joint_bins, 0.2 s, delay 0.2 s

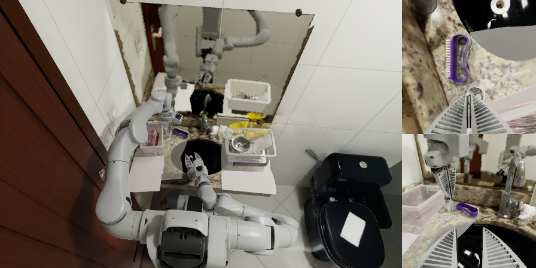R joints -70 -47 -68 -133 47 -16 -55, 486 38 101, 86 34 -37, 37 -93 0, 41. L joints -15 10 149 -43 -49 0 -55, 685 199 72, 16 2 -99, -95 28 -15, 3. Camera -169 -42 1303, 56 3 -83, 8 -100 2

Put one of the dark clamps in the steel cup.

128 128 128 128 128 128 128 86 130 126 128 132 128 128 126 38
